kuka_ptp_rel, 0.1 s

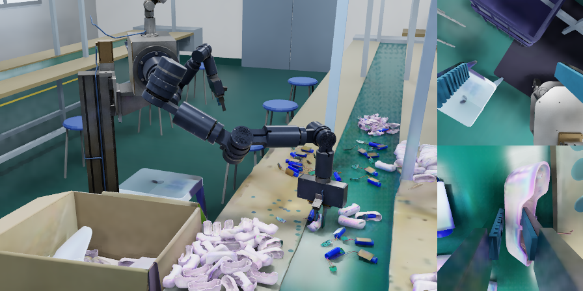R joints 151 -65 48 36 47 -86 -44, 563 -604 12, 0 0 -100, -71 71 0, 18. L joints -107 -76 116 -134 -16 129 -36, 463 435 153, 28 2 -96, 0 -100 -2, 91. Torso joints 567. Base. Camera -116 -2014 852, 21 92 -34, 97 -22 0

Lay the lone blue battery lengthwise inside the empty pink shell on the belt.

R: PTP_REL {A1 0.51, A2 -0.25, A3 -0.15, A4 -1.10, A5 0.07, A6 0.24, A7 -0.54}
R: GRIP(0.0)
